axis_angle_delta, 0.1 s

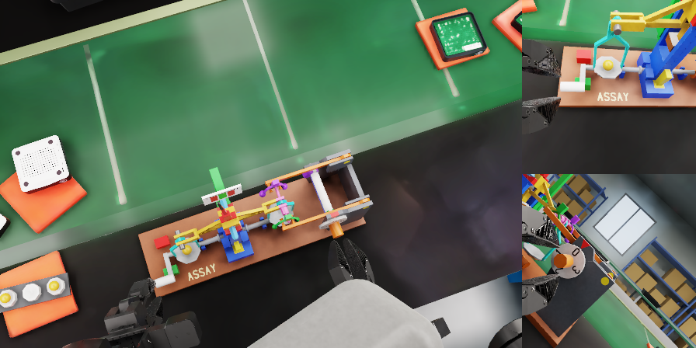R 268 -161 110, 100 1 0, 1 -72 -70, 35. L 302 200 76, 45 -25 -86, -89 -1 -46, 26. Camera 153 38 1142, 28 -9 -96, -32 -95 0

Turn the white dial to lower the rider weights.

right position: 0.7 0.0 0.1; rotation: -0.63 -0.42 0.65 0.3; gripper: 3.6
left rotation: -0.02 0.96 -0.28 0.1; gripper: 2.6
